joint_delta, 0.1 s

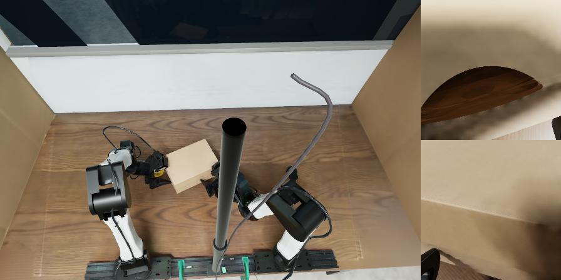R joints 35 97 24 51 -4 -2, 325 -7 97, 71 59 -39, 64 -77 1, 88. L joints 10 113 68 -47 55 95, 351 171 85, 11 -80 -58, -99 -12 -3, 89. Camera -119 28 1008, 56 -4 -83, -5 -100 1

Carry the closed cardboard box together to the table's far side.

R510562573525352468499 L541426410527566450499
